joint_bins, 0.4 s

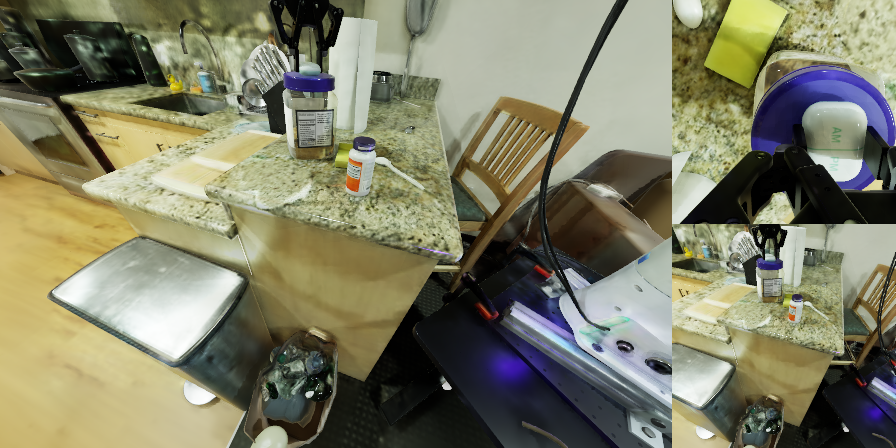R joints 20 34 17 -60 -8 92 39, 612 369 189, -1 1 -100, 9 100 1, 45. Camera 94 574 240, 65 -38 -66, -46 -89 6

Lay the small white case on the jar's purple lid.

129 128 126 129 129 127 127 15
